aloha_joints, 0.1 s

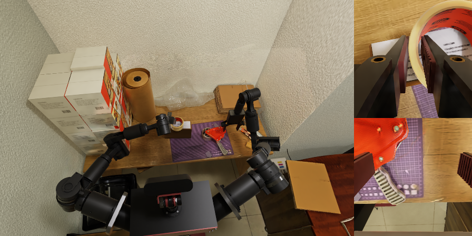R joints -70 60 126 -110 44 142 17, 446 -444 129, 0 -1 -100, -4 -100 1, 86. L joints 9 96 -39 -71 -38 96 -66, 538 -35 172, 47 -15 -87, -30 -95 0, 14. Camera -192 -25 1292, 56 -4 -83, -11 -99 -3
[0.149, 1.667, -0.682, -1.231, -0.660, 1.674, -1.155, 0.16, -1.216, 1.046, 2.191, -1.924, 0.767, 2.479, 0.290, 1.00]

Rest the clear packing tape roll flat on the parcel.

[0.154, 1.662, -0.684, -1.242, -0.657, 1.670, -1.159, 0.39, -1.216, 1.046, 2.191, -1.924, 0.767, 2.479, 0.290, 1.00]
